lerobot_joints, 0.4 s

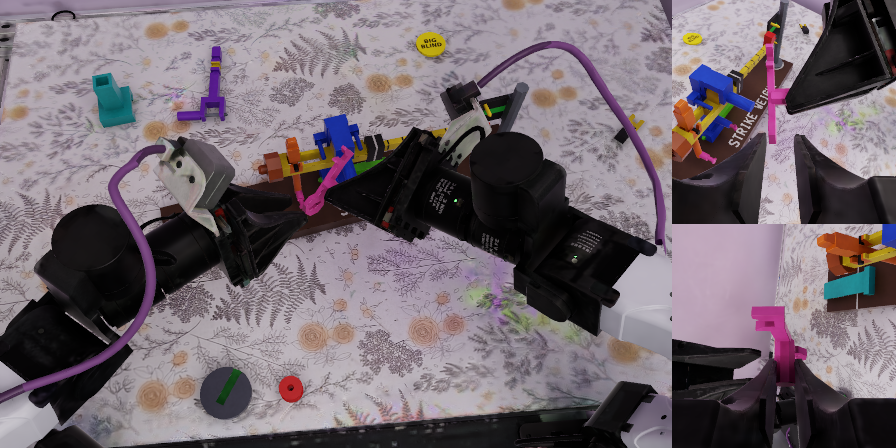R joints 42 66 45 3 -7 65, 252 -6 242, 62 73 -29, 13 -46 -88, 13. L joints -39 52 35 12 18 -7, 233 53 254, 55 -83 -8, -82 -56 16, 20. Camera -47 19 813, 42 -2 -91, -7 -100 -1
{"right_j1.pos": 42.1, "right_j2.pos": 66.2, "right_j3.pos": 45.4, "right_j4.pos": 3.5, "right_j5.pos": -7.2, "right_j6.pos": 64.5, "right_grip.pos": 16, "left_j1.pos": -38.6, "left_j2.pos": 51.9, "left_j3.pos": 34.8, "left_j4.pos": 11.6, "left_j5.pos": 18.4, "left_j6.pos": -7.4, "left_grip.pos": 23}

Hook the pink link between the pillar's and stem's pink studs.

{"right_j1.pos": 42.1, "right_j2.pos": 66.2, "right_j3.pos": 45.4, "right_j4.pos": 3.4, "right_j5.pos": -7.2, "right_j6.pos": 64.5, "right_grip.pos": 0, "left_j1.pos": -37.3, "left_j2.pos": 48.3, "left_j3.pos": 32.3, "left_j4.pos": 6.8, "left_j5.pos": 19.3, "left_j6.pos": -6.5, "left_grip.pos": 24}
